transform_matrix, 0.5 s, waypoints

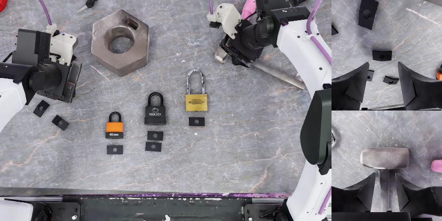R 428 -199 19, 12 40 -91, 90 -44 -8, 42. L 324 266 36, 28 -7 -96, -31 -95 -2, 59. Camera 142 -6 851, 15 0 -99, 1 -100 0
right matrix: 0.429 0.896 0.117 0.428 0.805 -0.438 0.401 -0.199 0.411 -0.078 -0.908 0.019; gripper: 0.042
left matrix: 0.911 -0.307 0.276 0.324 -0.298 -0.952 -0.073 0.266 0.285 -0.016 -0.958 0.036; gripper: 0.059

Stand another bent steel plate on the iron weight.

right matrix: 0.428 0.896 0.116 0.428 0.805 -0.437 0.401 -0.199 0.410 -0.078 -0.909 0.019
left matrix: 0.891 -0.338 0.304 0.332 -0.319 -0.941 -0.110 0.263 0.324 0.001 -0.946 0.021; gripper: 0.060
